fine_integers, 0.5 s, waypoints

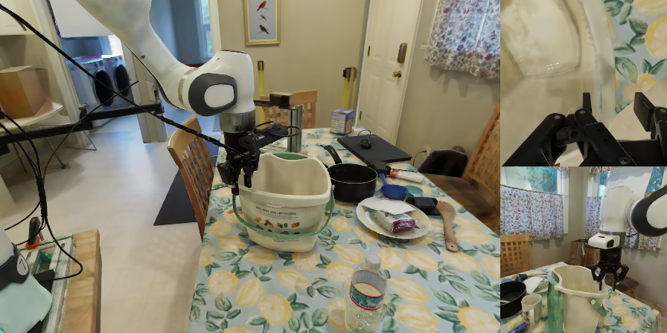R 529 104 209, 0 0 -100, -91 -42 0, 44. Camera 296 -517 598, 35 83 -44, 91 -41 -5
52883,10432,20916,26407,-16968,-35,4369

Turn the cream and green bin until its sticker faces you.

53290,10584,19347,26432,-17074,33,4425
